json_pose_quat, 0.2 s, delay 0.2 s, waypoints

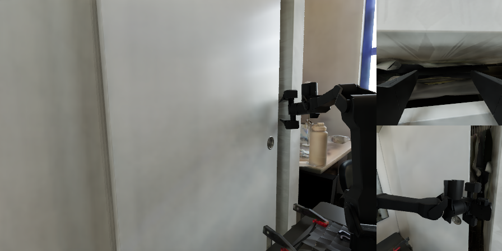R 403 -371 338, 89 -43 -11, -10 5 -99, 85. Camera -61 588 380, 79 -60 -11, -61 -80 -3
{"arm": {"position": [0.403, -0.371, 0.338], "rotation": [0.355, -0.395, 0.630, -0.567], "gripper": 0.085}}

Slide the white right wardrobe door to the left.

{"arm": {"position": [0.407, -0.353, 0.338]}}
